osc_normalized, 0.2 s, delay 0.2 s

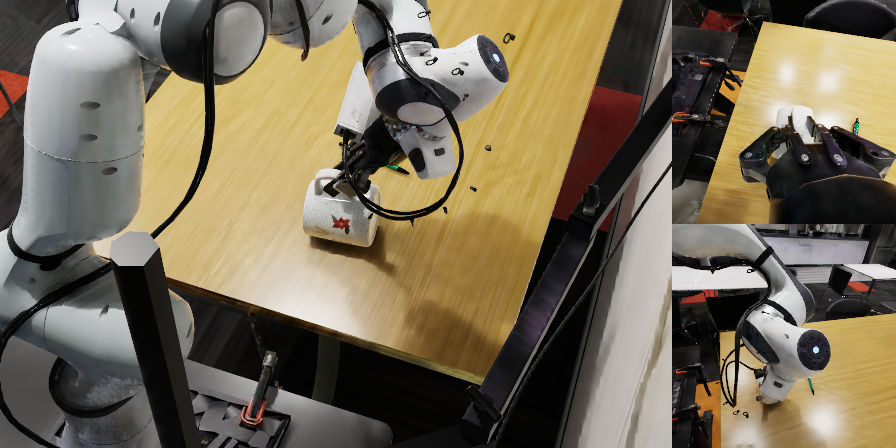R 479 -112 115, -6 62 -79, 99 13 3, 30. Camera -474 -453 1120, 64 23 -74, 33 -94 0

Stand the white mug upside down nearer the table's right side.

[0.001, 0.001, -0.005, -0.002, -0.004, 0.000, 0.33]
